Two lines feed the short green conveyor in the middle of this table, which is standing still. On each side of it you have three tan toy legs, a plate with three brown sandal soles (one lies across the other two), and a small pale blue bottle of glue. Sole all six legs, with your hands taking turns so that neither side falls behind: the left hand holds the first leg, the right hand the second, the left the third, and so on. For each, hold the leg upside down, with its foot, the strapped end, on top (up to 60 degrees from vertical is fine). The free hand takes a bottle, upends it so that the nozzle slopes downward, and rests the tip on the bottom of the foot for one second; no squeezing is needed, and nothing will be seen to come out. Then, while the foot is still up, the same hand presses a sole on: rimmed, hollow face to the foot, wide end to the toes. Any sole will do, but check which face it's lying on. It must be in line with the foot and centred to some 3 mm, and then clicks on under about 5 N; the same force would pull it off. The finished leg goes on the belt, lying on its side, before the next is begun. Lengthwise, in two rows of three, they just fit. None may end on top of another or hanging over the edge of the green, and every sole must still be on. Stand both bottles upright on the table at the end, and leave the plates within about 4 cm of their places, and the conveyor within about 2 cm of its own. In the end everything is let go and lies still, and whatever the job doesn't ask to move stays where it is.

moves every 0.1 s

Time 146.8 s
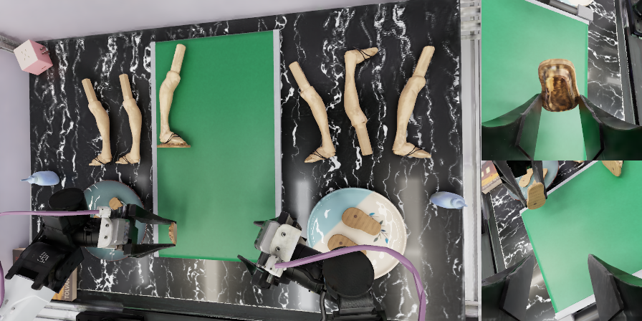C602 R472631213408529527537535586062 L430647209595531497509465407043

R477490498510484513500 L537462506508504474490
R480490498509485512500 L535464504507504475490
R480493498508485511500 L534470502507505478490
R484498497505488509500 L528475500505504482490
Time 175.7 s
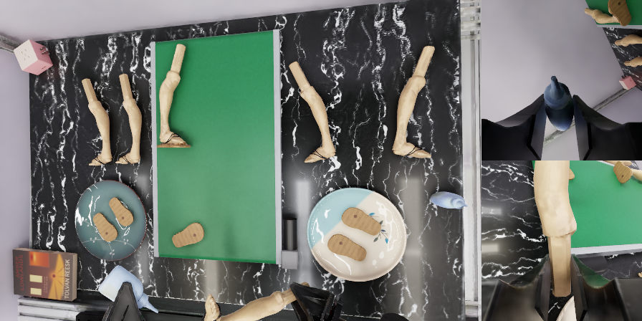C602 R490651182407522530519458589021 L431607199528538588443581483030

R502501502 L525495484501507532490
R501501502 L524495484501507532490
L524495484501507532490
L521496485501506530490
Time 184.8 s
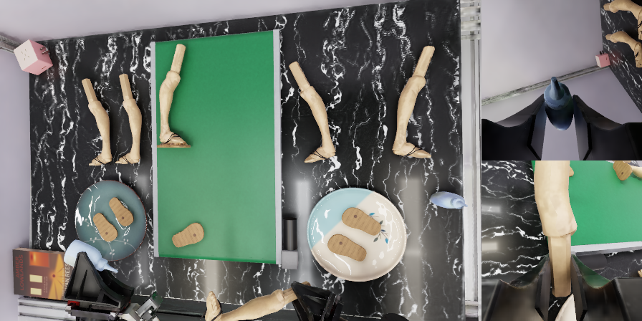C602 R490652182408523531519457588021 L399622205511517598474595486029

L456497518511485465490
L457498518511486465490
L457499518512486465490
L458500518512486465490
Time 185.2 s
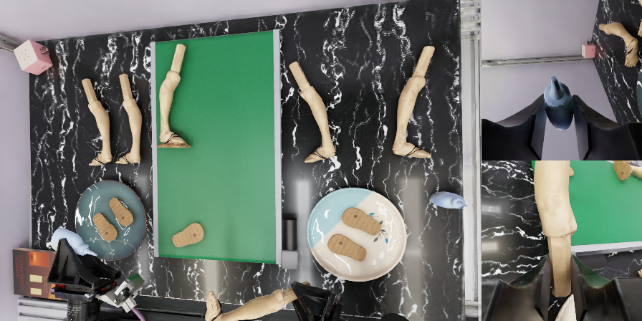C602 R490652182408523531519457588021 L386626210501511599501599489029

L459500518513486465490
L460501518512487465490
L460500518513487465490
L459499518514486466490
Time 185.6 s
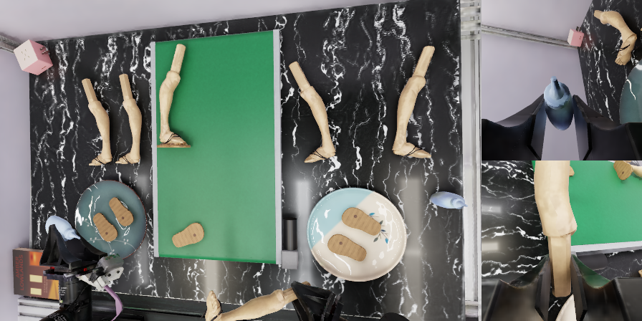C602 R490652182408523531519458589021 L372633216488509599531595495029

R500498501 L460499519515486466490
R500498501 L460499519515486467490
R500498501 L459498519515485467490
R500498501 L459496519516485467490
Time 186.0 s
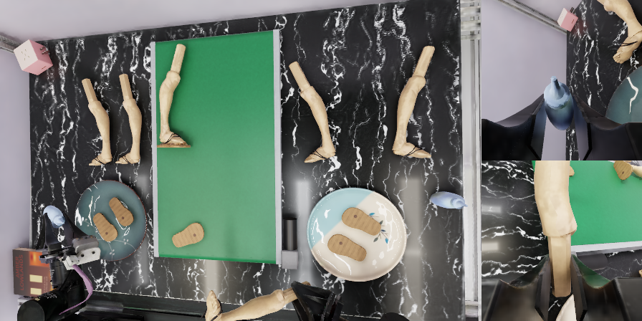C602 R490652182408523531519458589021 L361640220477511597554584503029

R500498501 L459494520517484468490
R500498501 L460491523518484469490
R500498500 L459487526519483469490
R500498500 L459485528520483470490
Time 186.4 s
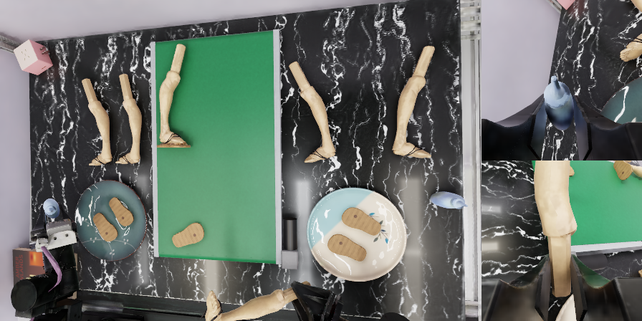C602 R490652182408523531519458589021 L350647224467516593573567515029

R500498500 L458488527519482471490
R499498500 L457492526518482471490
L457495525517482472490
L456496525517481472490
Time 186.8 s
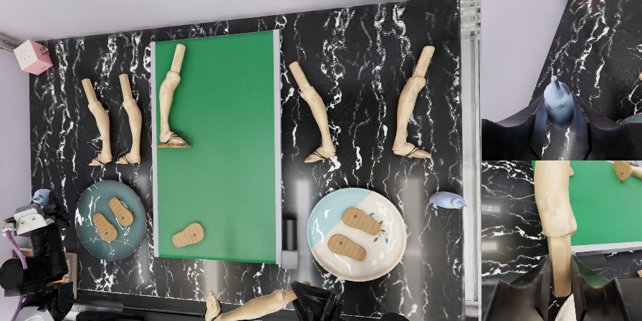C602 R490652182408523531519457588021 L340652229458519589584545530029

L457499525516481473490
L457503524515481473490
L458509521513482475490
L462512518511483477490
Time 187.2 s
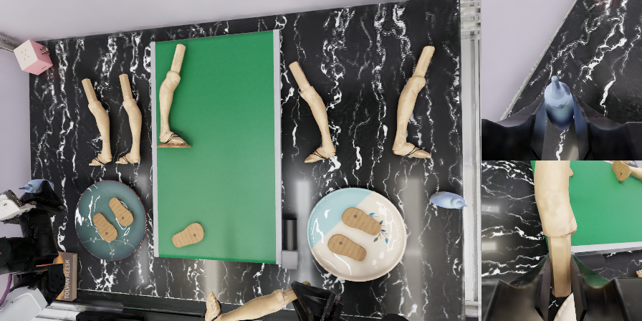C602 R491651182408523532519457588021 L331657235451525583587521545029

L468509514510485482490
L475507511509487487490
L480504509509489491490
L481502508509490494490
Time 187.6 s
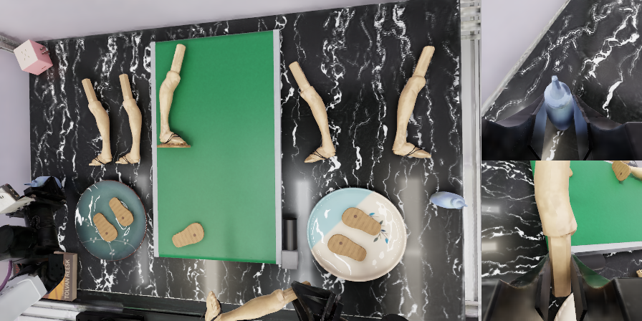C602 R491651182408523532520457588021 L328665236449532580586509551029

L480497508510490497490
L479488510511491499490
L479489508509491500490
L480492506508491500490
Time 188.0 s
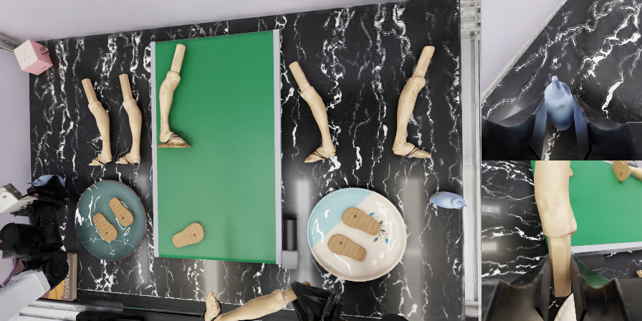C602 R490651182408523531519457588021 L328668237449531580585505552029

L480495506507491500490
L480497505506491500490
L481499504505492500490
L481499502504492500490
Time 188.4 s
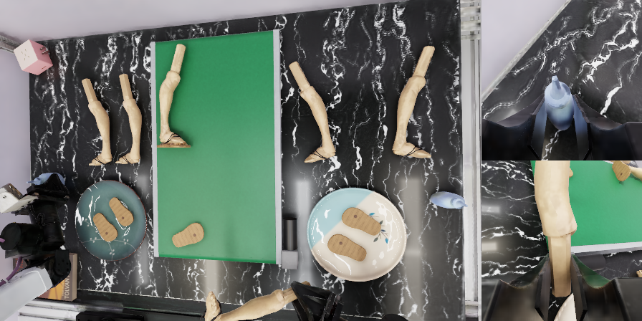C602 R490651182408523531519457588021 L328668238449528581585503553029

L482499501503492500490
L482499500502492500490
L482499499501492499490
L482499499501492499490
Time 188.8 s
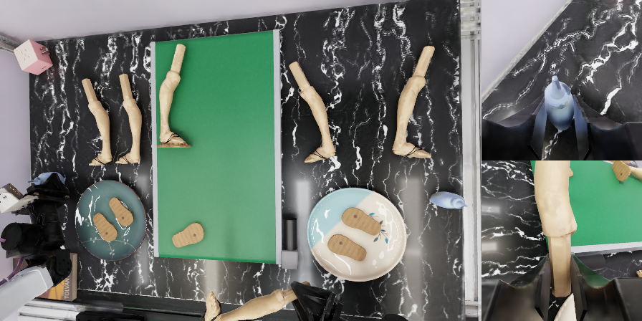C602 R490651182408523531519457588021 L328668238448527581585503553029

L482499499501492499490
L484499500501493500490
L488499499501494500490
L493500498500496501490
